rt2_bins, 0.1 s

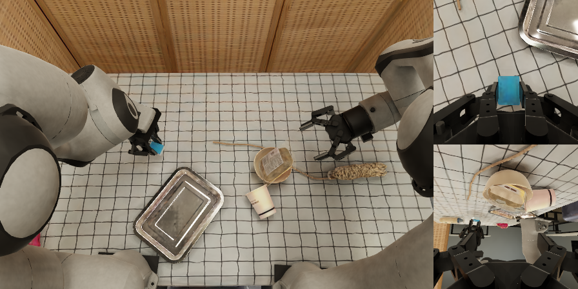R 375 -234 155, -34 83 -45, -92 -38 -1, 85. L 372 214 65, -8 -30 -95, -97 26 0, 28. Camera 62 5 866, 38 2 -93, 7 -100 1

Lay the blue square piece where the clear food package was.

0 128 128 128 128 128 128 0 128 128 128 128 128 128 254
